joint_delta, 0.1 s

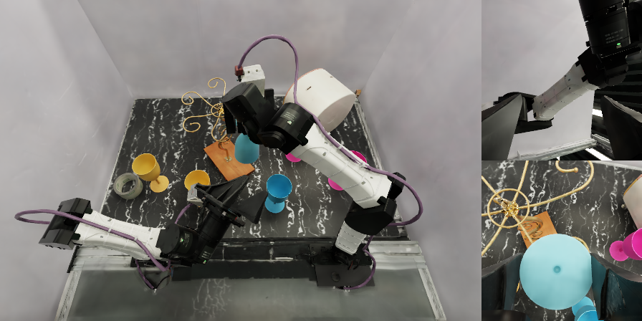R joints 57 101 120 -57 39 27, 315 4 352, 86 16 -48, 18 -98 0, 75. L joints -99 62 32 63 -61 -85, 86 -3 377, 81 -52 27, 2 48 88, 88. Camera -125 10 852, 51 2 -86, 0 -100 -3

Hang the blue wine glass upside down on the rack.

R483461475513505487482
